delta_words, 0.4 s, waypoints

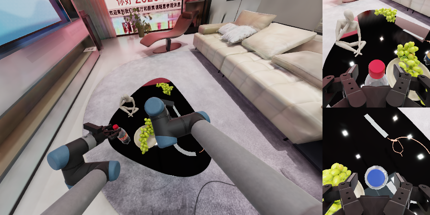R -9 561 376, 15 91 39, 93 0 -36, 67. L -336 553 322, 29 57 77, 93 0 -36, 66. Camera 781, -6 76 65, 100 8 0

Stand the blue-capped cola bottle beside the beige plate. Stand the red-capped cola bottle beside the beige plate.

R left 3 up 28 near 7 tipaway 0 open 17 L left 7 up 21 near 17 open 19
